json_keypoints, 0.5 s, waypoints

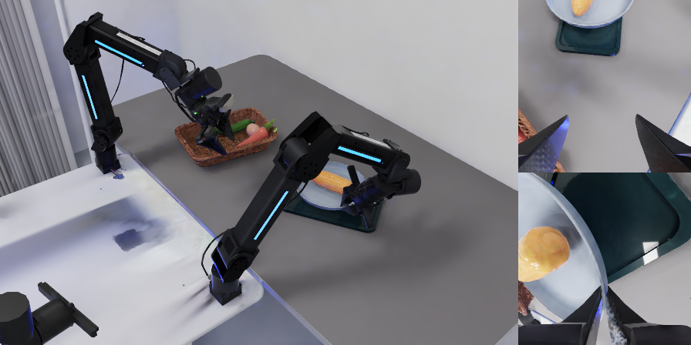R 372 -309 64, -2 58 -81, -30 -78 -55, 4. L 221 -7 164, 32 -46 -83, -81 -58 1, 66. Camera -418 -934 975, 49 60 -63, 78 -63 0
{"right": {"points": [374.1, -378.5, 161.3, 375.5, -299.3, 70.4, 368.3, -318.0, 57.1]}, "left": {"points": [182.6, 48.0, 264.2, 186.0, -31.6, 164.7, 255.8, 18.3, 164.2]}}

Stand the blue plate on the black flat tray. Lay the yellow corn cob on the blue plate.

{"right": {"points": [381.6, -385.3, 131.0, 382.7, -307.2, 39.3, 376.6, -322.7, 28.2]}, "left": {"points": [182.4, 48.1, 264.1, 185.8, -31.8, 164.7, 256.0, 18.5, 164.2]}}
